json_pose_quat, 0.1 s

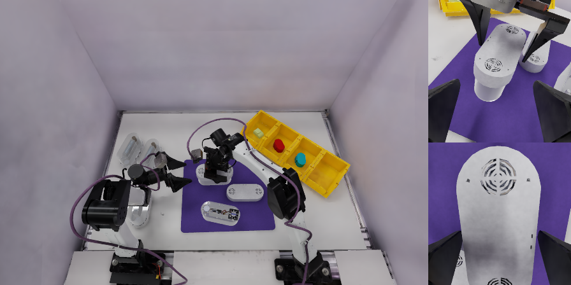R 359 27 79, -5 47 -88, 100 7 -2, 86. L 331 150 127, 38 -92 1, -90 -37 21, 86. Camera -83 6 989, 55 3 -84, 4 -100 -1
{"right": {"position": [0.359, 0.027, 0.079], "rotation": [0.186, -0.662, -0.709, -0.160], "gripper": 0.086}, "left": {"position": [0.331, 0.150, 0.127], "rotation": [0.455, 0.622, -0.328, 0.546], "gripper": 0.086}}

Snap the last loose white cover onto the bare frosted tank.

{"right": {"position": [0.358, 0.027, 0.086], "rotation": [0.186, -0.662, -0.709, -0.158], "gripper": 0.087}, "left": {"rotation": [0.455, 0.622, -0.327, 0.546], "gripper": 0.087}}
